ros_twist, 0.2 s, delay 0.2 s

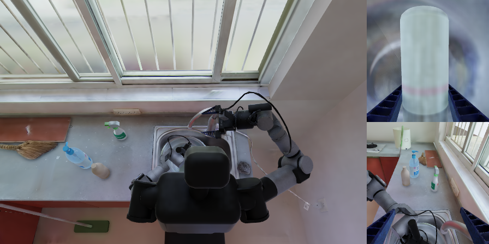R 350 -41 622, 8 96 -28, 99 -6 8, 99. L 336 36 47, 26 -30 -92, -48 -87 15, 64. Camera -132 39 1575, 45 2 -89, 0 -100 -2

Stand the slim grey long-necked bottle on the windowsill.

right_twist: {linear: {x: 0.000, y: 0.000, z: 0.000}, angular: {x: 0.00, y: 0.00, z: 0.00}}
right_gripper: {position: 0.099}
left_twist: {linear: {x: -0.012, y: 0.014, z: 0.251}, angular: {x: -0.62, y: 0.46, z: 0.47}}
left_gripper: {position: 0.023}
